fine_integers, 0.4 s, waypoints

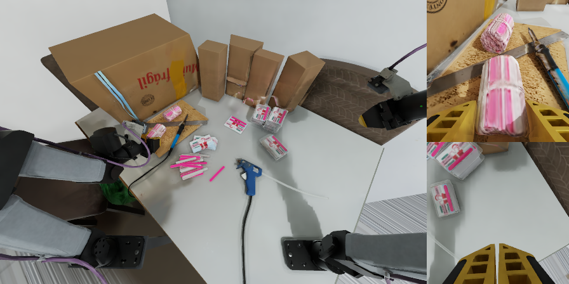R 331 -424 219, 36 14 -92, 34 -94 -1, 0. L 389 257 31, 80 -38 -46, -41 -91 2, 47. Camera 61 -2 547, 51 1 -86, 1 -100 0
33115,-42387,21910,-29608,-5156,-5987,0,38862,25713,3081,24461,-5176,14801,4735

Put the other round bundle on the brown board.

33059,-42362,21929,-29624,-5155,-6057,0,38899,25683,3105,24493,-5143,14810,6235
